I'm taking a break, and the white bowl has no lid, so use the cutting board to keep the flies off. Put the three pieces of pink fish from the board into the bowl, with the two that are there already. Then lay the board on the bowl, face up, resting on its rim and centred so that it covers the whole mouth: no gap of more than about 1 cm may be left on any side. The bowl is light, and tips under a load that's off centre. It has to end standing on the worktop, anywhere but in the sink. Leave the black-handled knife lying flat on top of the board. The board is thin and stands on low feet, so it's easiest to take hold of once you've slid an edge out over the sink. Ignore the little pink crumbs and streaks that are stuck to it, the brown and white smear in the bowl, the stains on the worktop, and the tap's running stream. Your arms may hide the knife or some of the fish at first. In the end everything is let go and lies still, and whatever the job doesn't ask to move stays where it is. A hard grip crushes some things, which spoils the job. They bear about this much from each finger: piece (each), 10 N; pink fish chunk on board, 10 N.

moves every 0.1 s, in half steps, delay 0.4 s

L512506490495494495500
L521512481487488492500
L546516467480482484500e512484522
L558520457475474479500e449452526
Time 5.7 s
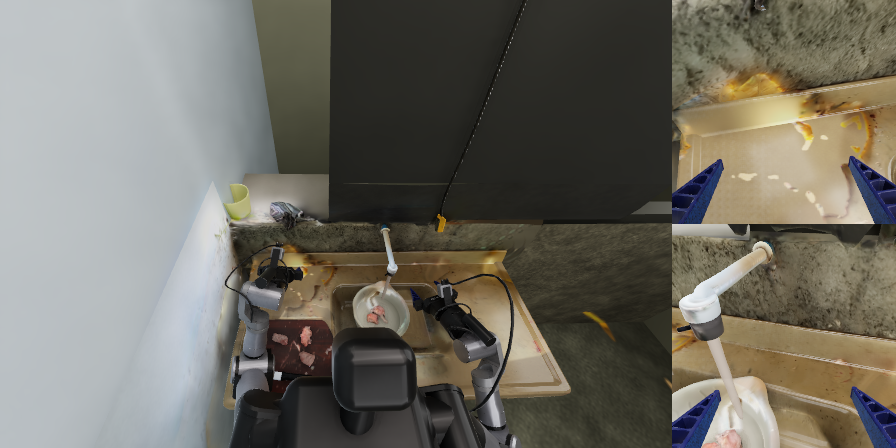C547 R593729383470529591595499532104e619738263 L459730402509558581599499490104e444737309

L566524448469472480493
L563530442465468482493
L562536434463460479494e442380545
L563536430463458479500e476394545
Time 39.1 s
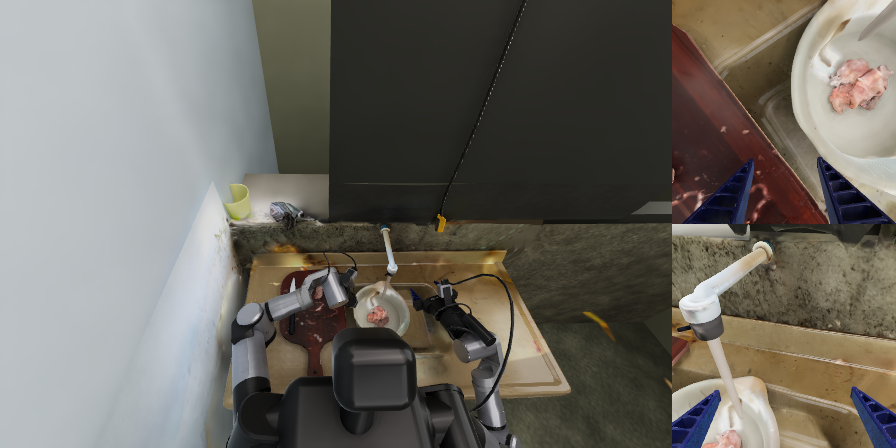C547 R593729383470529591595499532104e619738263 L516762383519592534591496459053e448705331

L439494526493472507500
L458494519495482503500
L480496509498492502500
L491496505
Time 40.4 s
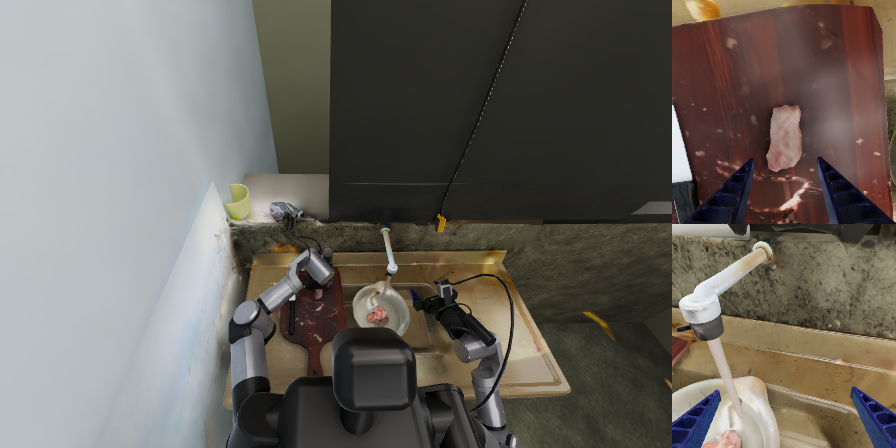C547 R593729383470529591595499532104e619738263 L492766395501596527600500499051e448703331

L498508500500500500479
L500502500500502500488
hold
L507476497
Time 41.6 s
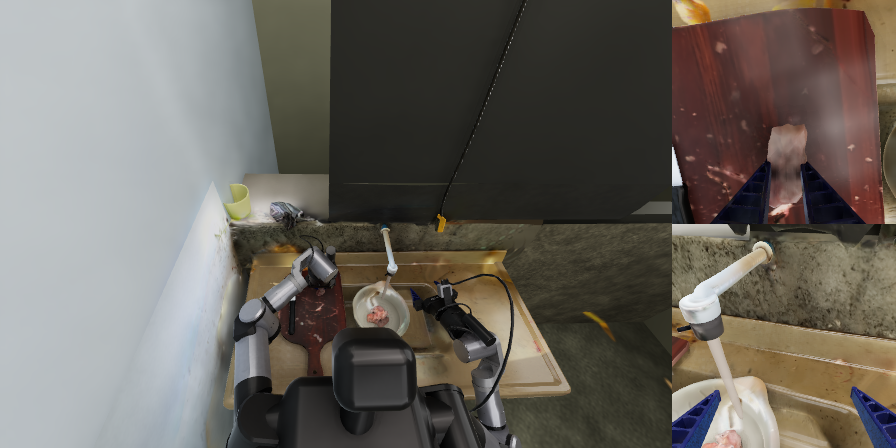C547 R593729383470529591595499532104e619738263 L495763395500597526600500499025e451701332

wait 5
L520500491504506499500
L540500482506514499500
L571504467509530495500
L590504459511538494500
L606504451515544493500
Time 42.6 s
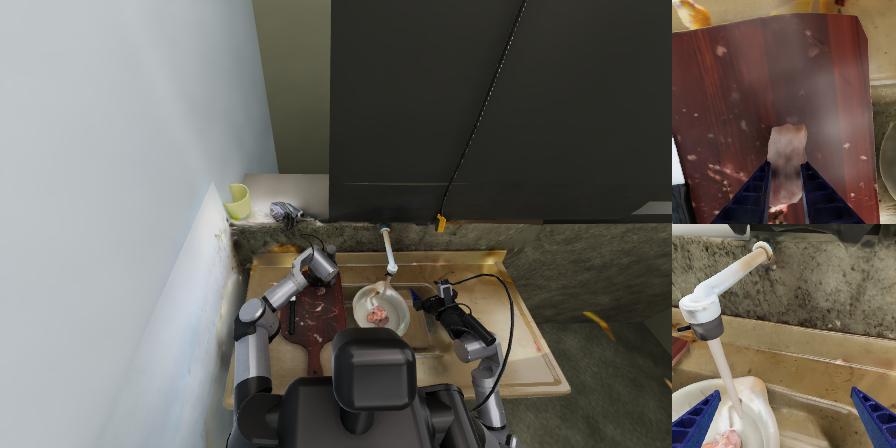C547 R593729383470529591595499532104e619738263 L496762395501596527600500498025e452701332

L614504449515548493500
L615506443515548493500
L615504445515548493500
L615506445515548493500
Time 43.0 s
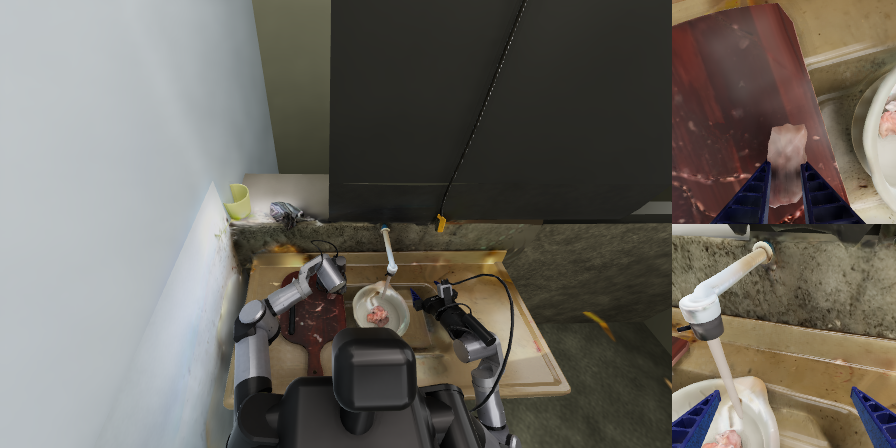C547 R593729383470529591595499532104e619738263 L513762388512593534596497474025e452704332

L615504445515546493500
L609522454514542492500
L603538467514538492500
L574566492509524495500
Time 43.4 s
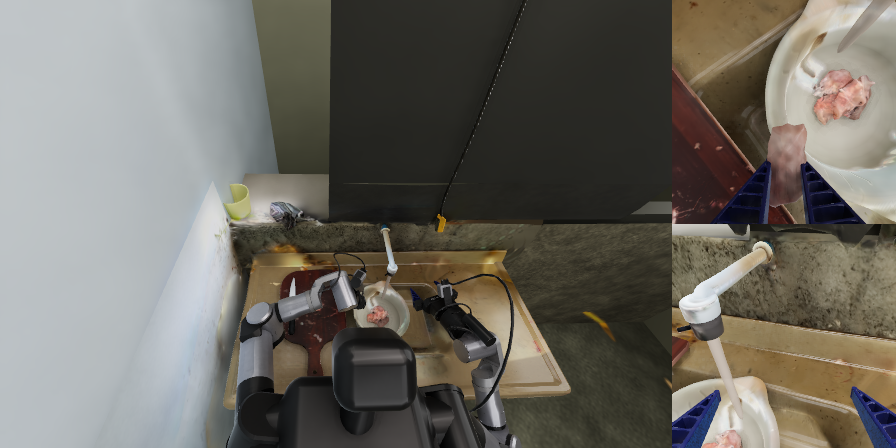C547 R593729383470529591595499532104e619738263 L536762378529588537581497442025e457708331

L553584509505514497500
L530592523502506498500
L522590526500502498500
L512574524500498498500
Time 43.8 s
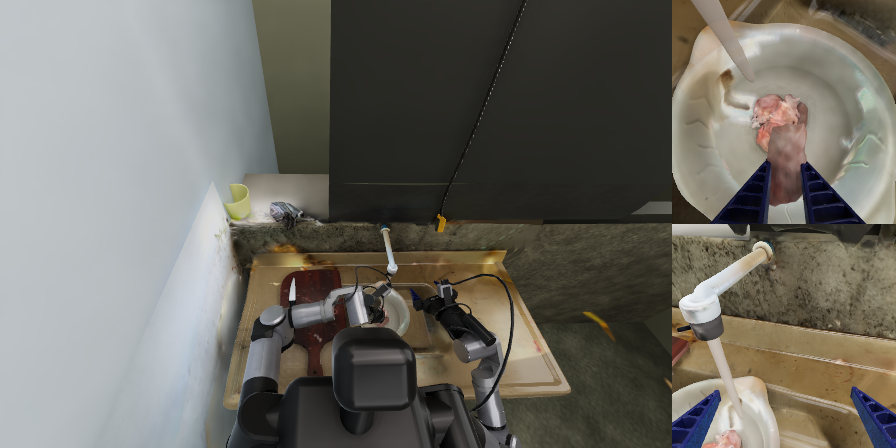C547 R593729383470529591595499532104e619738263 L558769371544582535563500422025e465713330

L509556518
L505530507
L502512500
L502504498
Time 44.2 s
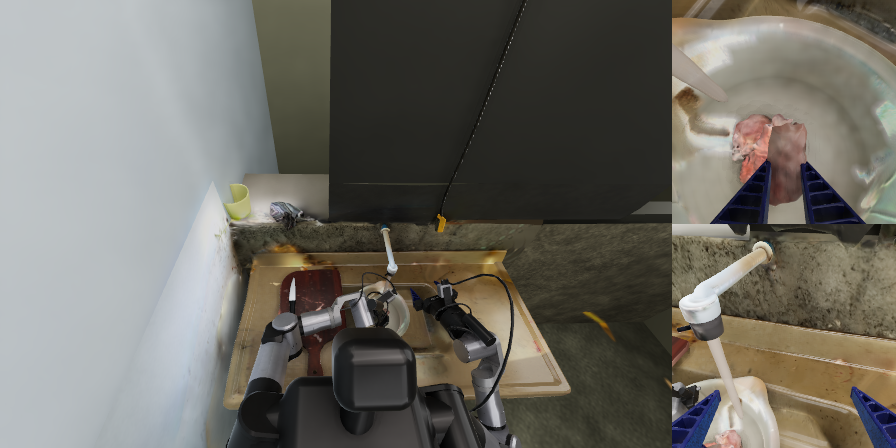C547 R593729383470529591595499532104e619738263 L563785377547581536561500420025e472718327

L503502496
L501502496
L501502496
L503502496
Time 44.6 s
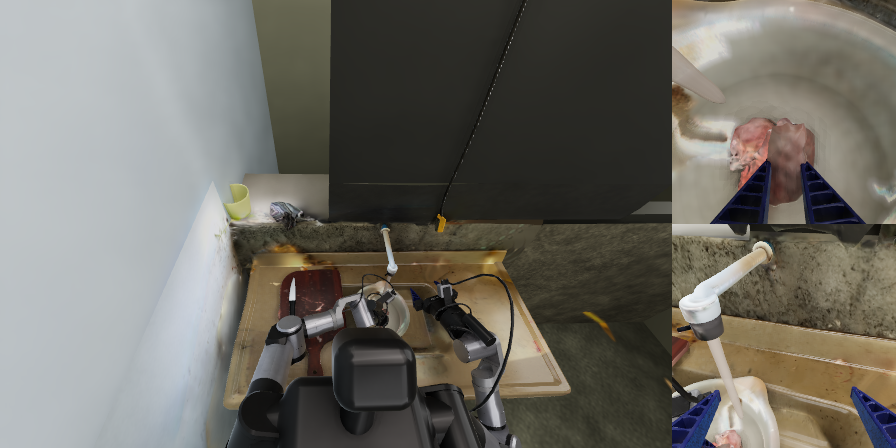C547 R593729383470529591595499532104e619738263 L564789378546581536561500421025e474720326

hold
hold
hold
hold
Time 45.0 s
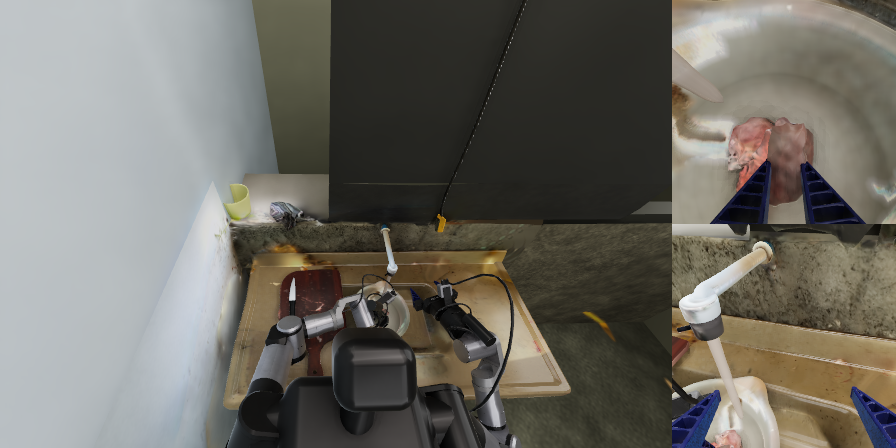C547 R593729383470529591595499532104e619738263 L564789378547581536561500421025e474720326

L500500500500500500516
L500500500500500500516
L491478490500500500512
L483454481500498500500
L468420472500496502505
L461396465500496502500e445454525
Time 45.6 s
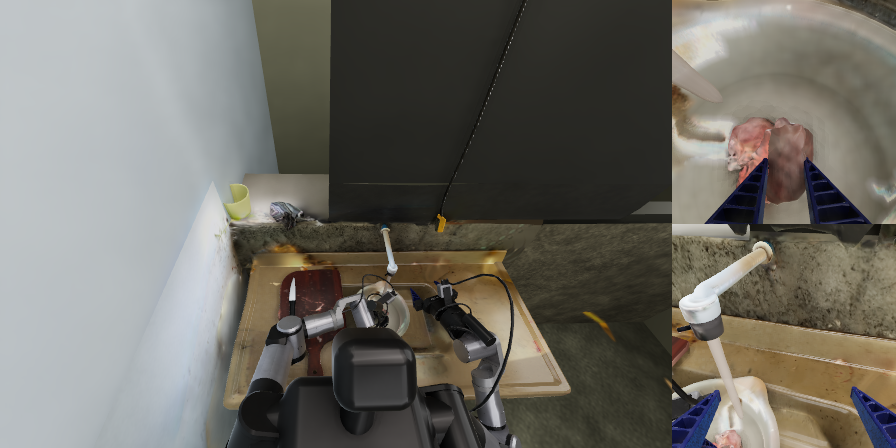C547 R593729383470529591595499532104e619738263 L564789378547581536561500421039e473720326

L448388473498494500506e439448524
L432394480498492502505
R484510497492500497500 L413406501497488504505
R471520493485498493500 L406418514497486504500
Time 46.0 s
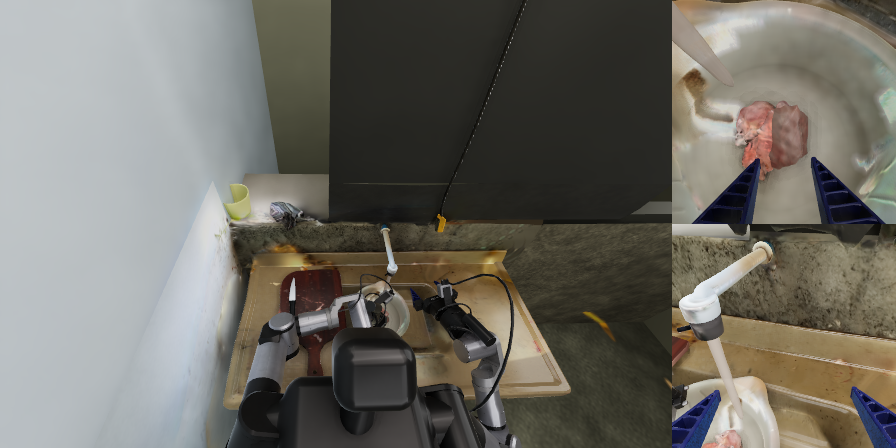C547 R593729383470529591595499532104e619738263 L557776372544582536564500423045e465716328

R441530488474496487489 L393434532495482503500
R427542486464496484489 L392442538495484503500
R408544482461492479485 L387448542495482505500e441478488
R408550480460494475490 L390448540495482505500e448480485
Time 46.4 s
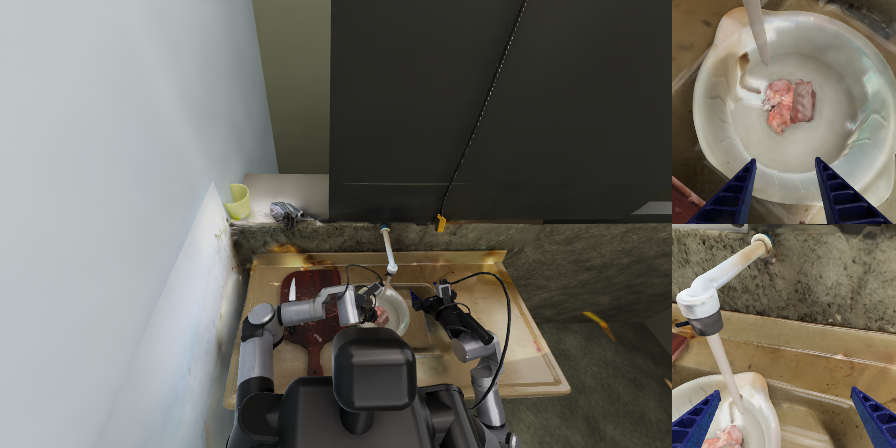C547 R590731382470535589595499532104e620737268 L540758371538585537571499429050e452706331

R405550476460492471487 L390452540495482503505
R407550472461492469492 L385452543495482503505
R414550469463494465489e446444639 L385452541493482505500
R412548467466492464493e444414635 L385450543493480505500
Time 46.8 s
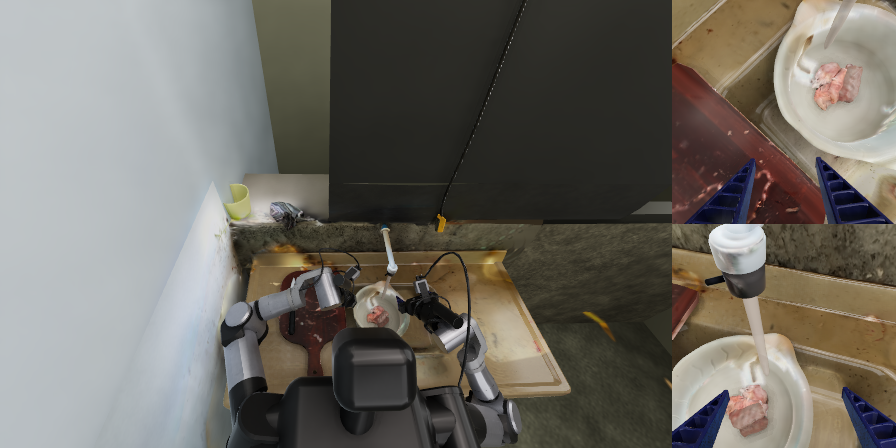C547 R574742378476563574594496534085e621731288 L517747379531587538579499438051e439700329

R427548465469492458491 L389448544495480503500
R435544465473492455494 L387448542495480503500
R438542461478490454492 L390450538493482505500
R442538460480490452495 L394452539493482505500
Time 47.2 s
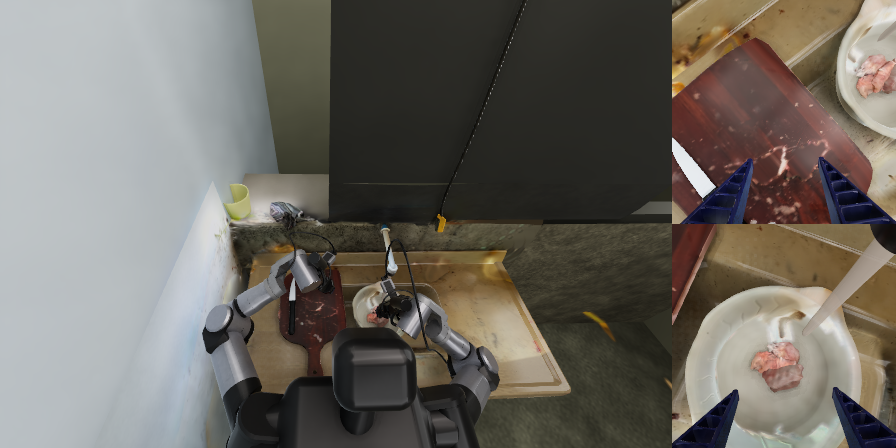C547 R555753371491585552590485540072e611720316 L494738387523590537586499449055e431693326

R451532465485492455495e364432546 L422462529496486501505
R458526471489494460500 L446472519498490500505e493464493
R473520481493496472500 L474486510e493470493
R482514487495496481500 L487494506
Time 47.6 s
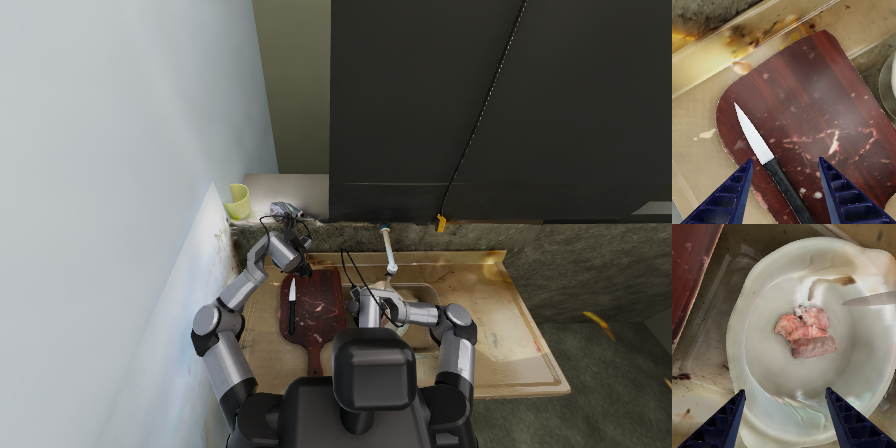C547 R541763362517592535580467550062e591702334 L471728395515592535591501460055e427686324

R493506495498498489500e465480500
Re486482502
R501498504
hold
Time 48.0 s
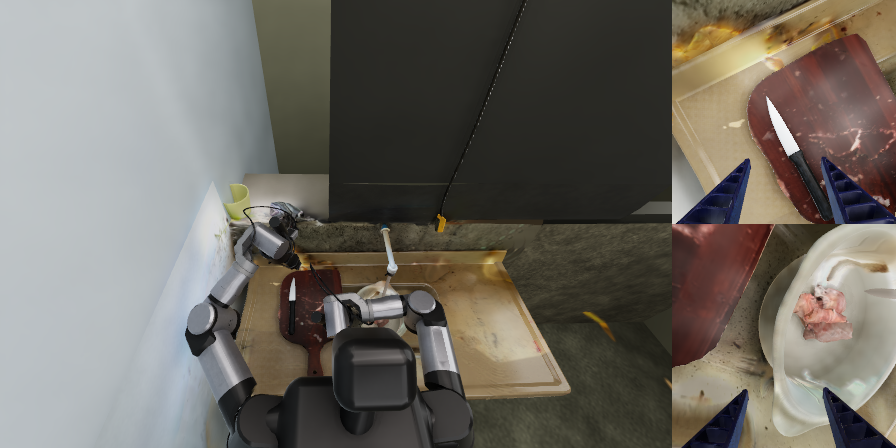C547 R535768357535589530569454556060e571695339 L464725397513593535593500464059e426681323

hold
hold
hold
R511522506500498500495
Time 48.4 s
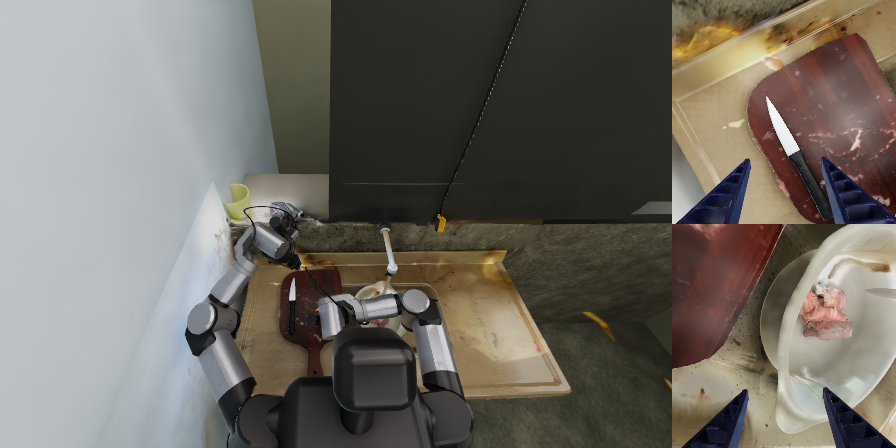C547 R534768357536588530568453556060e568694339 L464725398514593535593500464059e426681323

R518546511500496500495
R528562513498496500493
R528568515498494500495e512500500
R528560513500496498494e506492501
R526548515
R513526508500498500460
R506510501498498500460
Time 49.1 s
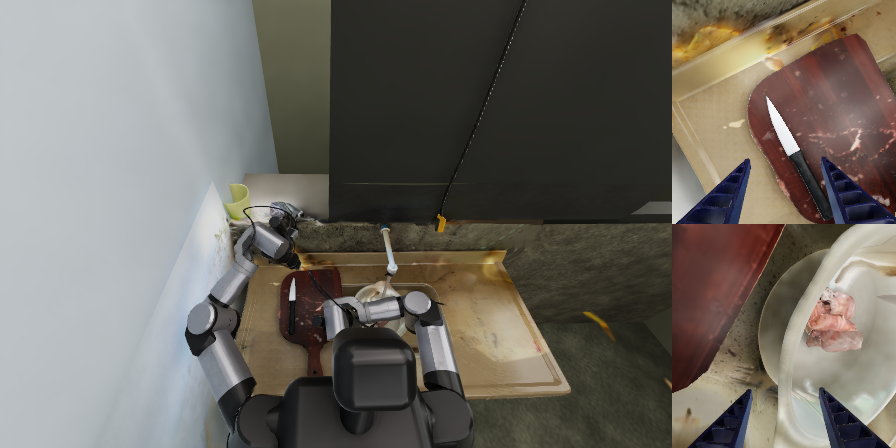C547 R538779359534589530567454559052e571697339 L464725398514593535593500464059e426681323

R500500500500498500465e491482503
R500500500500500500482e489478502
R499496504502500498489
R500498502502500498489
